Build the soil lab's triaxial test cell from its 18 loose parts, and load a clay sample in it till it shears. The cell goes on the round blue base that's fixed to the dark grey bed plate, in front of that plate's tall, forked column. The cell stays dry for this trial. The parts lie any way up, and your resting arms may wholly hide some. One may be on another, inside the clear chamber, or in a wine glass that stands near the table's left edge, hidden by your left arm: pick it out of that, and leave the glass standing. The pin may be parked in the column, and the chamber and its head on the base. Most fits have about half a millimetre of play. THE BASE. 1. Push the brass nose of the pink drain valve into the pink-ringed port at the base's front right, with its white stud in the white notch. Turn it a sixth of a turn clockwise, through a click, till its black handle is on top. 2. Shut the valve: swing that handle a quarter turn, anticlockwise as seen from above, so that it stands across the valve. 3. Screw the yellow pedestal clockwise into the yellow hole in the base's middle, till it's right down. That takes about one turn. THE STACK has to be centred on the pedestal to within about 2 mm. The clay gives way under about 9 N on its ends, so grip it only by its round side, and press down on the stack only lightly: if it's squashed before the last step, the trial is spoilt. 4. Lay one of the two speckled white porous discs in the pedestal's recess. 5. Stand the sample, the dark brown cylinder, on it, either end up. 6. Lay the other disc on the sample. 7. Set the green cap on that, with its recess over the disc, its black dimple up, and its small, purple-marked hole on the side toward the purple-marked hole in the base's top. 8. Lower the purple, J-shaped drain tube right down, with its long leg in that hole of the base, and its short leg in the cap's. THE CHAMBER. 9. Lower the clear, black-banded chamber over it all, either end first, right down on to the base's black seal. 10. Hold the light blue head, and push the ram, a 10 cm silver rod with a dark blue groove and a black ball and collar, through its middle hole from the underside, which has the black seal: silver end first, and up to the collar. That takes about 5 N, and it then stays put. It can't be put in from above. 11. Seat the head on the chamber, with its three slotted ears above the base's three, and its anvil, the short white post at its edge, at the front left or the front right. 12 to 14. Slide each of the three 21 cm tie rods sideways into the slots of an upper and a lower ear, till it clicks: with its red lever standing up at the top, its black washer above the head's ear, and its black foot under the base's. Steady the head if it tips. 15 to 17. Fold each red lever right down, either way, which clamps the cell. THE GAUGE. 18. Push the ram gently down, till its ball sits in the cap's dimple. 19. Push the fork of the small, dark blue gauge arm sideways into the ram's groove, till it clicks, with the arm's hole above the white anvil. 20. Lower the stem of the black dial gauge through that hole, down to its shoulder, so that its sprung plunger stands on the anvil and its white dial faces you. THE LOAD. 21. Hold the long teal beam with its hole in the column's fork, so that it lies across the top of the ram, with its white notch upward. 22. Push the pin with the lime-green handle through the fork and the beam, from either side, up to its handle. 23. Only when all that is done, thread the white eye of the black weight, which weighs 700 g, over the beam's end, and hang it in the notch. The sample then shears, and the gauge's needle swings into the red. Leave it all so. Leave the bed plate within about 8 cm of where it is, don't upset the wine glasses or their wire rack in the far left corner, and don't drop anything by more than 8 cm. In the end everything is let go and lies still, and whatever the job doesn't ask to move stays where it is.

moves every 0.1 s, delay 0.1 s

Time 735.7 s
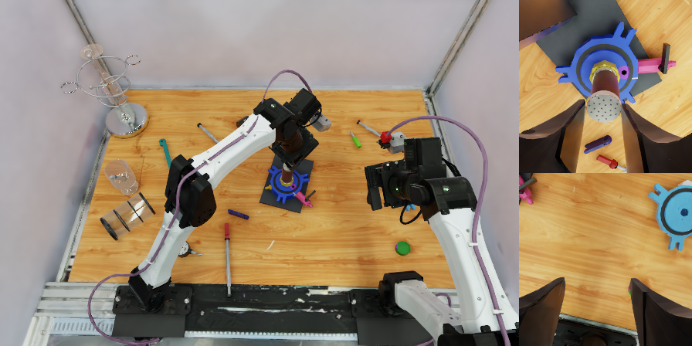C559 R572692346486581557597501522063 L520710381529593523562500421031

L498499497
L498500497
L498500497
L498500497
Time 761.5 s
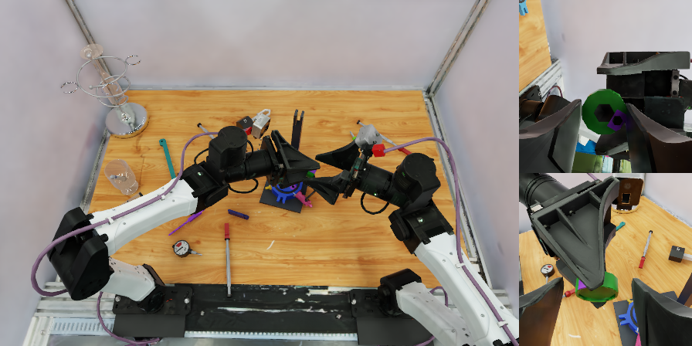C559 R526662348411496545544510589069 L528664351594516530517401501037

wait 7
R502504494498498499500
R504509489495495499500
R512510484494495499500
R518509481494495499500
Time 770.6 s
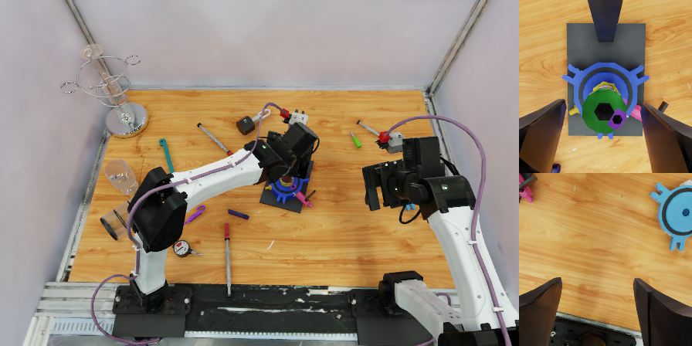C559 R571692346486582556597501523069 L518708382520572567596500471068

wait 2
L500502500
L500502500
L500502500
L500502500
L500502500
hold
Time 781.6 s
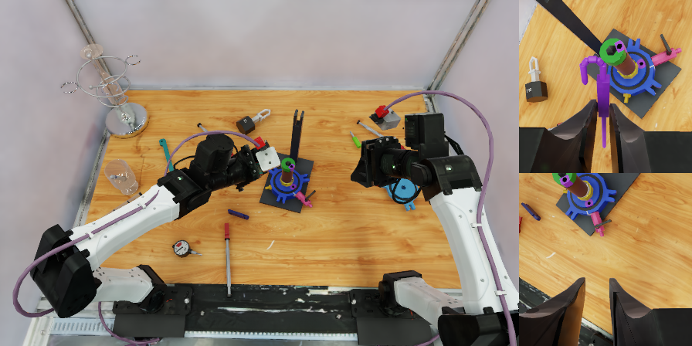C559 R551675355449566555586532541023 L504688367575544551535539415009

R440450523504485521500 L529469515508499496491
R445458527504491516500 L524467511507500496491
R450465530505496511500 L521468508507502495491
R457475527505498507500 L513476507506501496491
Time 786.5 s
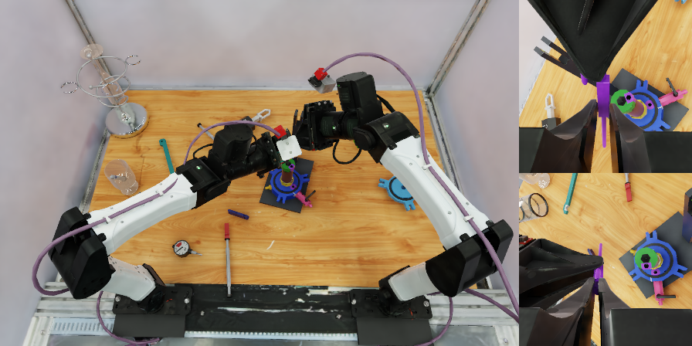C559 R518669371432556547573544553005 L514677370578535552535544417009

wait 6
L500500500499499500532
L500500500499500500532
L500501500500500500529
L500500499
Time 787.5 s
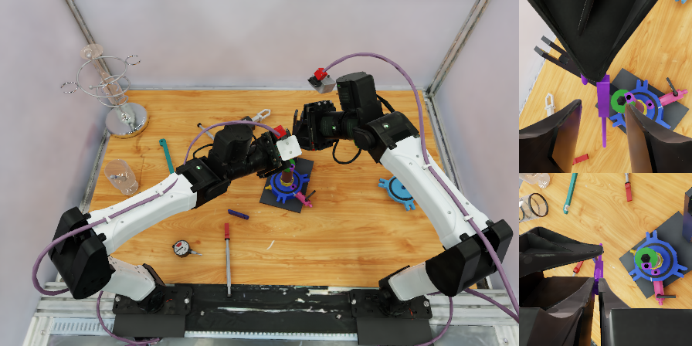C559 R518669371432556547573544553005 L514678370578535552535544417040

hold
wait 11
L495504495498501502500
L490509491496502504500
L477507487495499505500
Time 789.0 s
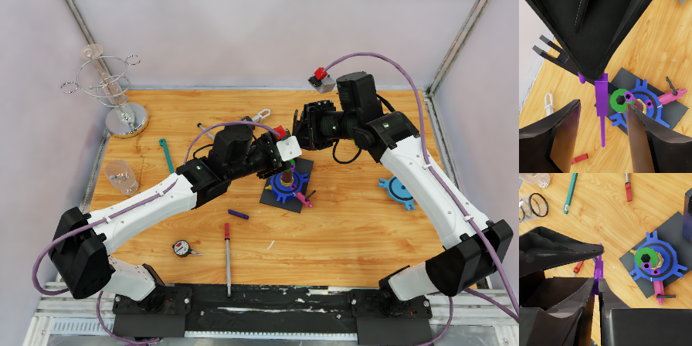C559 R518668371432556547573544553005 L514679370578536551534544417040

L466501485496496504500
R504505494498501497496 L454494480495492504500
R508511489497502493496 L445492481494488504500
R512514480496502488496 L437499483489481506500
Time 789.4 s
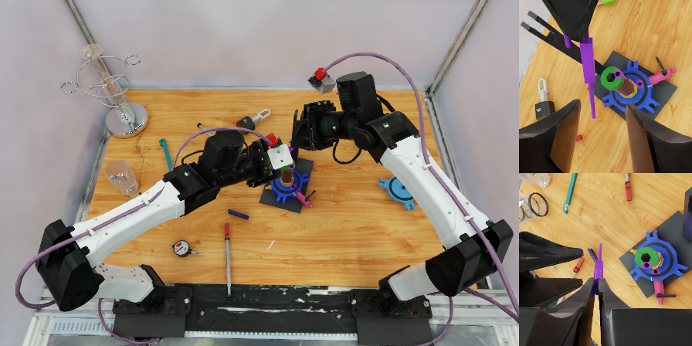C559 R519669370433557547573544552005 L505677363575541552535542416040

R513515473496500484496 L433509484485477508500
R518515471497496476496 L432518485481473509500
R524514472498493470496 L432521485479472509500
R528516482499490465496 L432520486478471507500
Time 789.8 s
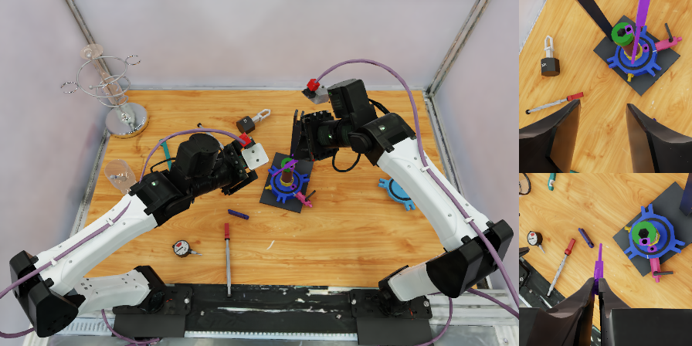C559 R521672363442569543579534552005 L487678358561552560548535420040

R529526491497487461496 L434516486479470505500
R527539503495486460496 L440512484479472502500
R525544510495486462496 L447508482479475499500
R515540522500489473496 L449507482479476497500
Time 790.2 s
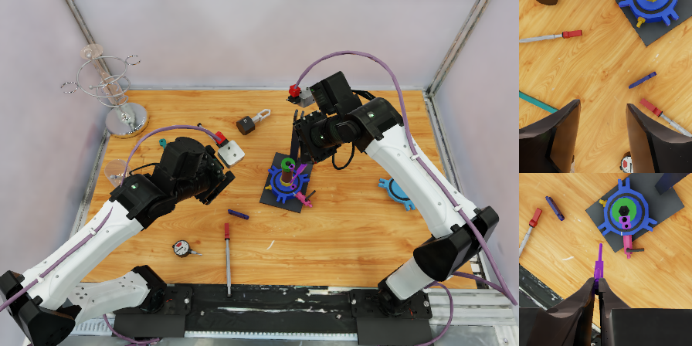C559 R524678364462585535579511561005 L470684355542567562566524429040

R505533532505491483496 L449508483479476496500
R497527528506494493496 L449508484480477495500
R491524523504497499496 L449508484482479495500
R493523509500498498496 L450508485484481494500
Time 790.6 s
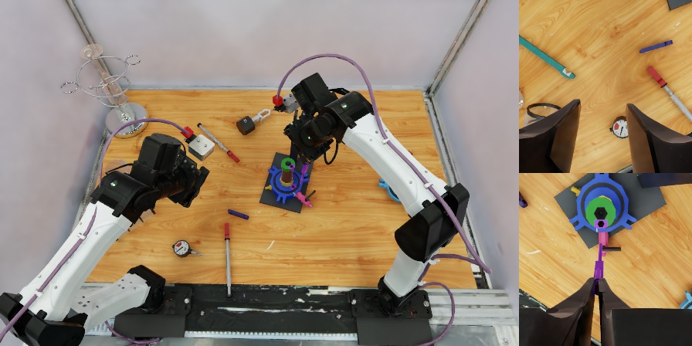C559 R524686371469589534575501566005 L452688353527577558583512446040

R498526496495498496496 L452508486485482493500
R501523493495498495496 L455508489489486493500
R504519494495499496496 L457508491491490494500
R503514496497499496496 L464507495496495496500
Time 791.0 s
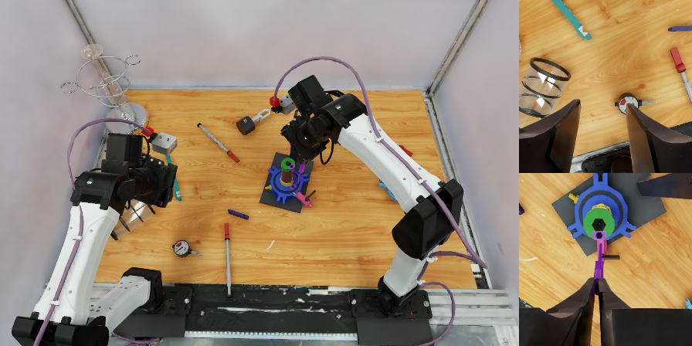C559 R523689371470589533575501566005 L435691351518582554594502466040

R503513496497499497496 L469506498499499497500
R503513496497499497496 L477506500500500499500
R503513496497499497496 L481507501499499500500
R502511497498499497496 L490506501
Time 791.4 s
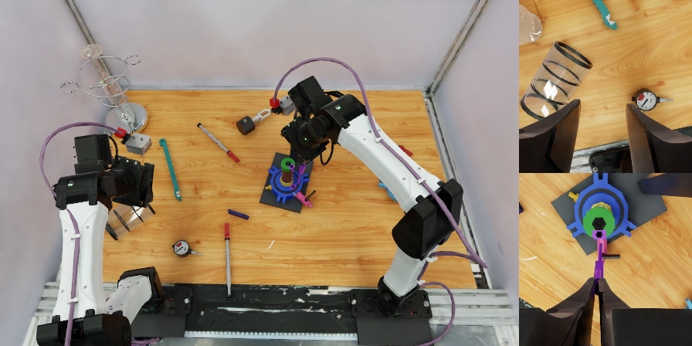C559 R524690371470590532575501566005 L425692351514582555596501473040

R501508498 L496504501
R501504499 L499503501
L500502501
L500502501
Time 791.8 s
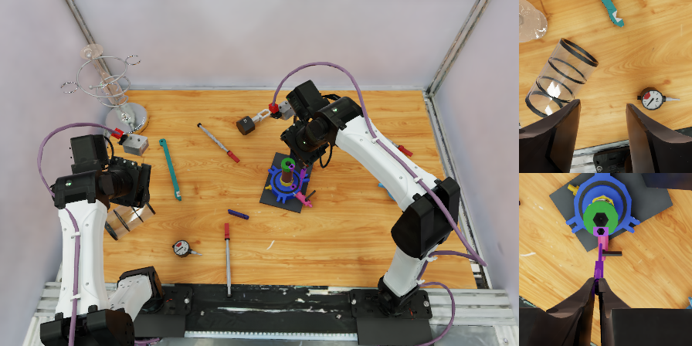C559 R524693370472591529574501567005 L424692351513583555596502473040

R500498501 L500502501
R500498501 L500502500
hold
hold
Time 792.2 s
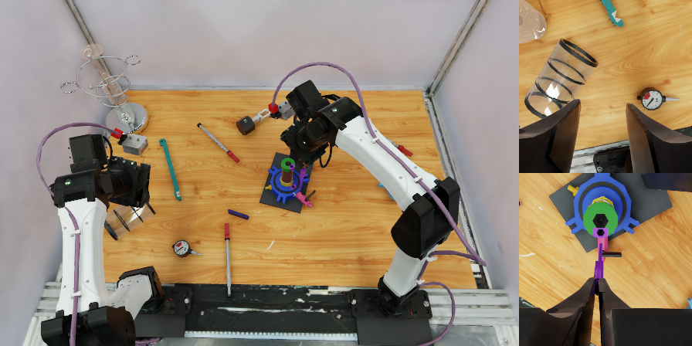C559 R524693370472591530574501567005 L423693351515583554596501473040

hold
hold
hold
hold
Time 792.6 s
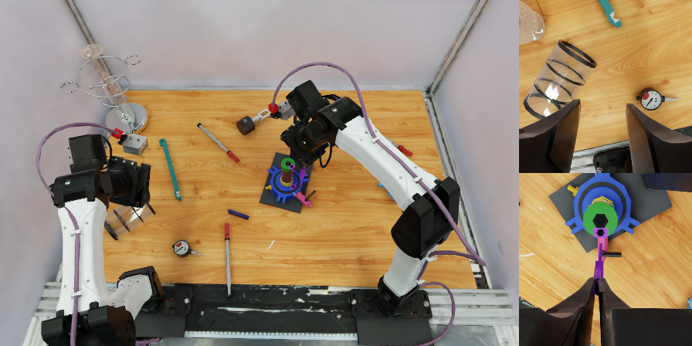C559 R524693370472591530574501567005 L424693351516582554596500472040

R497501504
R493503508
R490504512501500500496
R487505515
R486504516502499500496
R487501515503499501496
R491501510
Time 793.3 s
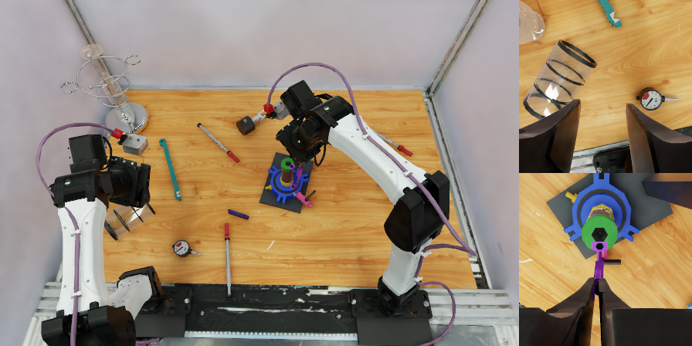C559 R521696373473592529574500568005 L424693351516582554596500472040

R495502506502500501496
R497502505
R498504503
R499506501
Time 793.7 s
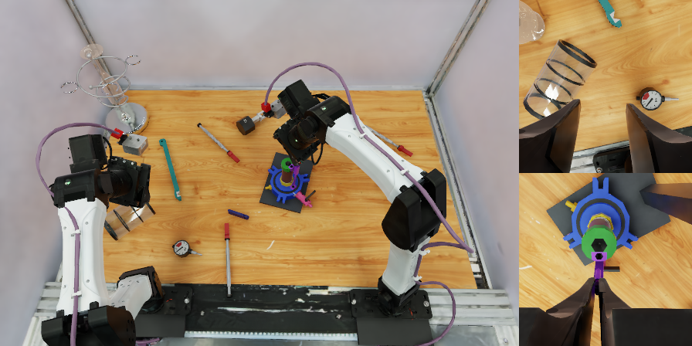C559 R520696375472591531574500568005 L424693351516582554596500472040

R500507500
R500505500
R500502500
R499501501
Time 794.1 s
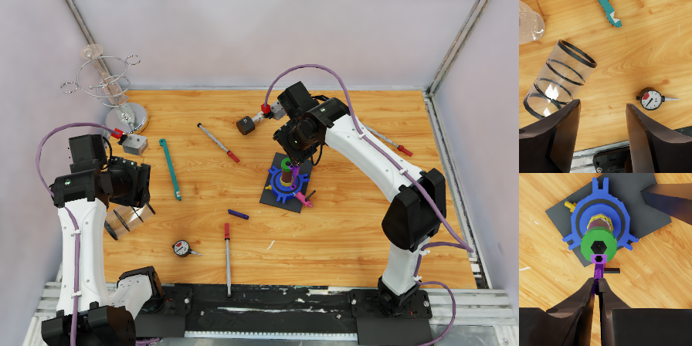C559 R520698375472591531574500568005 L424693351516583554596500472040

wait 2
R499503501
R499504501
R499506501499500499496
R499508500498500498496
R498510501497500498496
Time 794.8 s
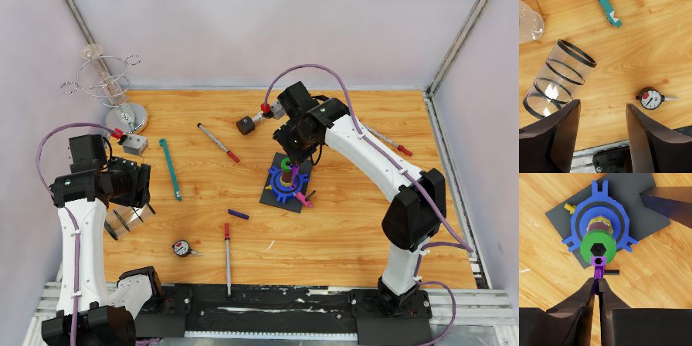C559 R520698375472591531574500568005 L424693351516583554596500472040

R498511501497500498496
R498509501497500498496
R499504501
hold
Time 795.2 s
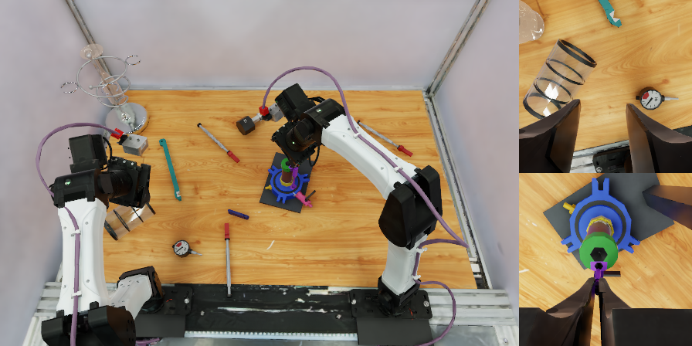C559 R519701375473592529573500568005 L424693351516583554596500472040

hold
hold
hold
R500501500
R500502500
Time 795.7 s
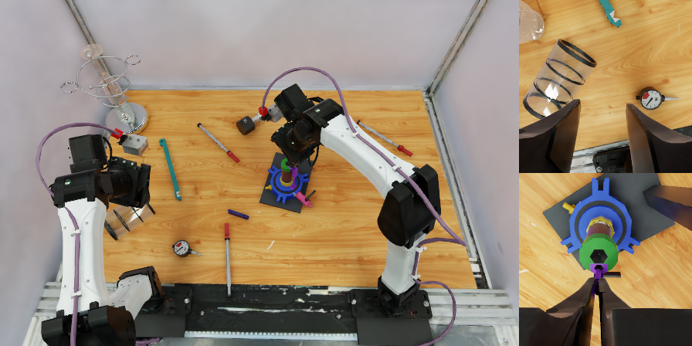C559 R519701375474592528573500568005 L424693351515583554596500472040

R500503500
R500504500
R500505500499500499496
R500507500
R500506500
R500505500
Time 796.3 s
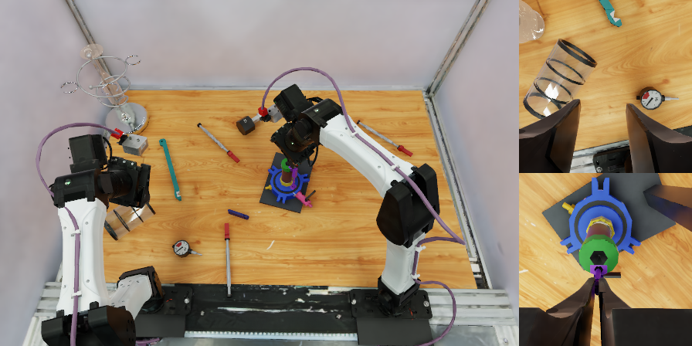C559 R519702375474593528573500568005 L424693351515583554596500472040

R500503500
R500503500
R500503500
R500503500
R500503500
R500502500
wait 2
R500502500
R500503500
R500503500
R500503500
R500502499
hold
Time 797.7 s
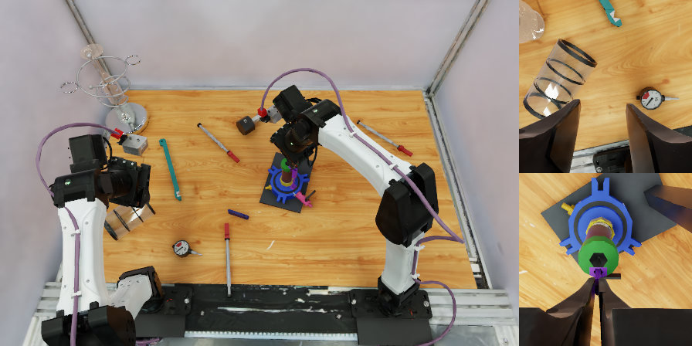C559 R519703376475593528573500568005 L424693351515583554596500472040

hold
hold
hold
hold
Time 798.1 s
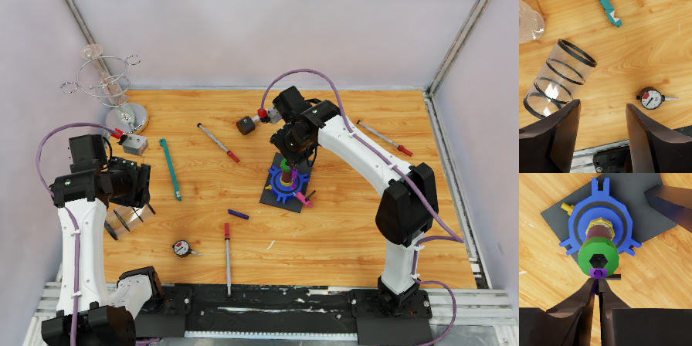C559 R519703376475593528573500568005 L424693351515583554596500472040

R500500500499500500522
R500499500499500500522
R500499500499500500520
hold
hold
